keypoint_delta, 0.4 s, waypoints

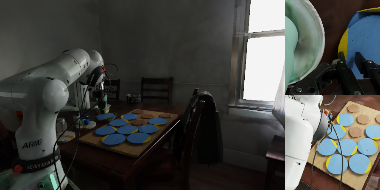R -324 397 1273, 9 99 -13, 54 -16 -83, 25. Camera 437, -1 21 98, 100 4 0

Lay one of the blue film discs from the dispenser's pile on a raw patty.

R502510503504498490498498497
